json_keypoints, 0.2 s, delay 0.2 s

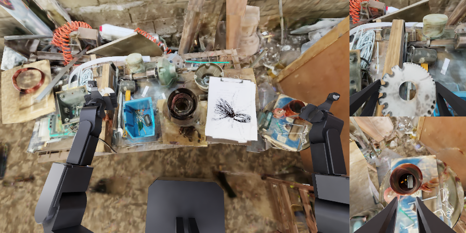R 613 -503 178, 52 -27 -81, -45 -89 0, 27. L 646 438 184, 73 9 -67, 11 -99 0, 81. Camera 374 99 885, 25 1 -97, 4 -100 0
{"right": {"points": [550.0, -471.4, 275.0, 623.5, -482.5, 177.9, 602.5, -524.0, 177.9]}, "left": {"points": [557.9, 427.9, 264.6, 651.5, 388.0, 183.5, 640.2, 488.4, 184.0]}}

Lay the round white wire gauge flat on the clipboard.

{"right": {"points": [525.0, -459.2, 296.0, 602.3, -469.3, 201.8, 582.0, -512.0, 201.6]}, "left": {"points": [537.2, 385.6, 279.9, 625.8, 357.3, 198.2, 624.6, 417.9, 198.4]}}
